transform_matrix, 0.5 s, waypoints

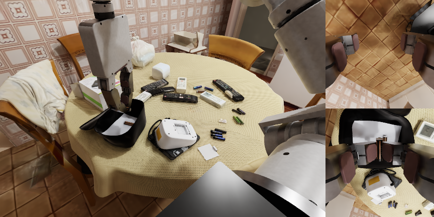R 469 -190 107, 0 -1 -100, 54 -84 0, 17. L 439 433 -68, -8 -3 -100, -67 -74 7, 102. Base. Head -38 39. Camera 44 -36 451, 62 -48 -63, -61 -79 0
right matrix: 0.839 0.544 -0.001 0.469 0.544 -0.839 -0.007 -0.190 -0.005 0.005 -1.000 0.107; gripper: 0.017
left matrix: 0.740 -0.668 -0.077 0.439 -0.671 -0.741 -0.029 0.433 -0.038 0.073 -0.997 -0.068; gripper: 0.102
base: 0.000 0.000 0.000
head: -0.657 0.676

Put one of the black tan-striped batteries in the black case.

right matrix: 0.839 0.544 -0.003 0.468 0.544 -0.839 -0.003 -0.189 -0.004 0.001 -1.000 0.081
left matrix: 0.741 -0.667 -0.076 0.440 -0.670 -0.742 -0.029 0.433 -0.038 0.072 -0.997 -0.068
base: 0.000 0.000 -0.001
head: -0.655 0.676
